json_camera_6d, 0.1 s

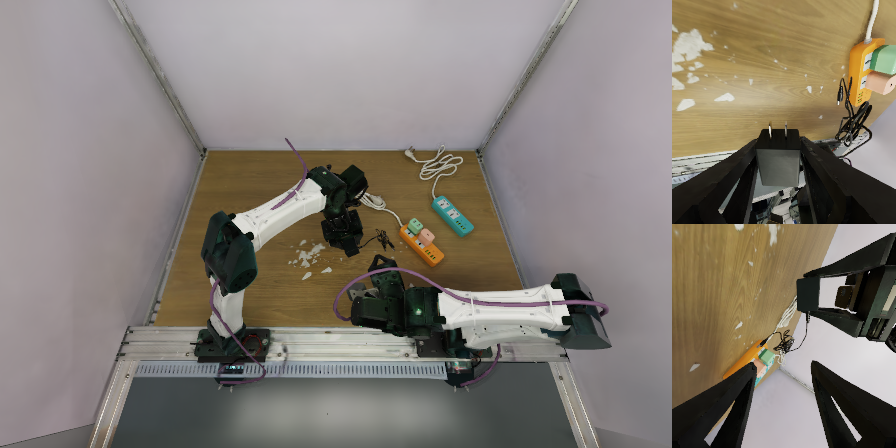R 119 112 721, -8 -48 87, -34 -81 -48, 54. L 38 54 788, 30 62 73, 94 -34 -10, 37. Camera 849, 0 -51 -86
{"right": {"position": [0.119, 0.112, 0.721], "rotation": [-0.937, 0.336, 0.098, -0.340, -0.809, -0.480], "gripper": 0.054}, "left": {"position": [0.038, 0.054, 0.788], "rotation": [-0.183, -0.711, 0.679, 0.935, -0.339, -0.102], "gripper": 0.037}}

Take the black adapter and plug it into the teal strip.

{"right": {"position": [0.087, 0.102, 0.714], "rotation": [-0.916, 0.381, 0.127, -0.373, -0.691, -0.619], "gripper": 0.055}, "left": {"position": [0.047, 0.047, 0.778], "rotation": [-0.173, -0.708, 0.684, 0.922, -0.361, -0.140], "gripper": 0.021}}
